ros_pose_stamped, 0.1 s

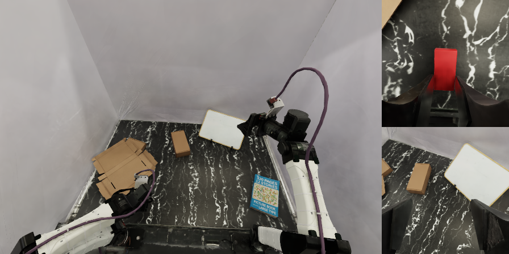R 381 -244 409, 85 47 -23, 45 -88 -14, 89. L 141 234 47, 54 5 -84, 3 -100 -4, 29. Camera -104 6 887, 68 0 -73, 3 -100 3
right_pose: {position: {x: 0.3814, y: -0.2436, z: 0.4091}, orientation: {x: -0.770, y: -0.143, z: -0.589, w: 0.199}}
right_gripper: {position: 0.0888}
left_pose: {position: {x: 0.1409, y: 0.2339, z: 0.0469}, orientation: {x: -0.960, y: -0.007, z: -0.279, w: 0.024}}
left_gripper: {position: 0.0289}

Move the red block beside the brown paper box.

right_pose: {position: {x: 0.3814, y: -0.2436, z: 0.4094}, orientation: {x: -0.770, y: -0.143, z: -0.589, w: 0.199}}
left_pose: {position: {x: 0.1468, y: 0.2249, z: 0.0484}, orientation: {x: -0.955, y: -0.005, z: -0.296, w: 0.001}}
left_gripper: {position: 0.0177}
